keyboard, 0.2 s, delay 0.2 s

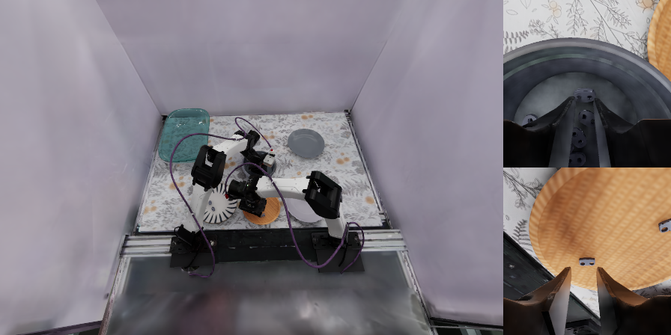R 16 906 304, -3 100 1, 39 0 92, 27. L 45 912 508, 66 65 -38, -48 -2 -88, 20. Camera 941, -2 86 51, 100 2 0

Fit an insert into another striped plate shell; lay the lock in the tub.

R> x1 L> a1 s1 x20
